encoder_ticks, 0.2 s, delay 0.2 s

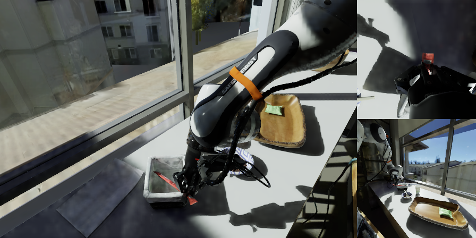R joints 11 25 10 -123 44 153 6, 547 256 100, 4 44 -90, 43 80 41, 19. Camera 333 566 645, 48 -67 -56, -83 -55 -7
2171,2333,2161,650,2554,3785,2113,19

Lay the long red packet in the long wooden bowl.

2255,2291,2098,628,2425,3808,2244,0
